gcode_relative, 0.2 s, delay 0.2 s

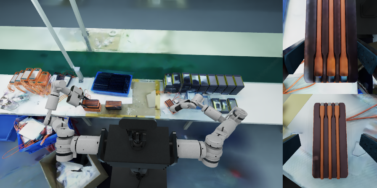R 475 -292 61, 43 27 -86, 54 -84 0, 94. L 442 488 111, -1 -49 -87, -100 1 1, 67. Camera -181 -25 1349, 51 2 -86, 4 -100 0

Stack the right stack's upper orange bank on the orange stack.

T1 G91 G1 X0.3 Y-2.4 Z-11.3 A0.0 B0.0 C0.0 S93.8
T2 G91 G1 X-0.9 Y0.1 Z-4.8 A0.0 B0.0 C0.0 S26.6
